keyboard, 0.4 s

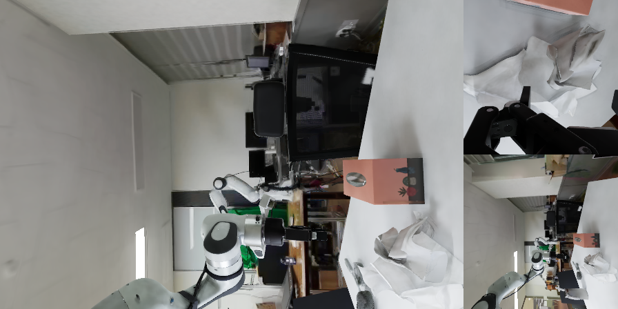R 797 190 -49, -16 98 7, -98 -17 14, 83. Camera 421, 94 -8 -33, 8 100 0

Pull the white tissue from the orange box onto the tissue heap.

> r20
